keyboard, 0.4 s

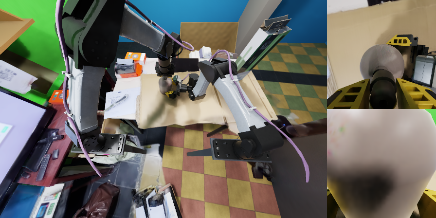R 20 594 445, -97 14 19, 19 1 98, 89. L 1 471 443, 3 95 30, 99 1 -12, 30. Camera 640, -2 91 42, 100 2 0

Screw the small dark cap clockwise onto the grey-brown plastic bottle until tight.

R> x40 L> x30
